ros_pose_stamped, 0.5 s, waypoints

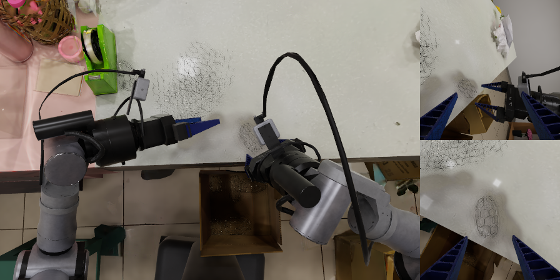R 339 -97 50, 42 28 -86, 57 -82 0, 72. L 374 42 154, 41 -87 -29, -21 -39 90, 103. Camera 229 18 808, 16 2 -99, 9 -100 0
right_pose: {position: {x: 0.3392, y: -0.0967, z: 0.0503}, orientation: {x: -0.921, y: -0.287, z: -0.251, w: 0.076}}
right_gripper: {position: 0.0722}
left_pose: {position: {x: 0.3738, y: 0.0420, z: 0.1544}, orientation: {x: 0.802, y: 0.031, z: 0.233, w: 0.549}}
left_gripper: {position: 0.1034}

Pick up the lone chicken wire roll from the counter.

right_pose: {position: {x: 0.3513, y: -0.0863, z: 0.0213}, orientation: {x: -0.921, y: -0.291, z: -0.247, w: 0.078}}
right_gripper: {position: 0.0720}
left_pose: {position: {x: 0.3738, y: 0.0420, z: 0.1543}, orientation: {x: 0.802, y: 0.031, z: 0.232, w: 0.550}}
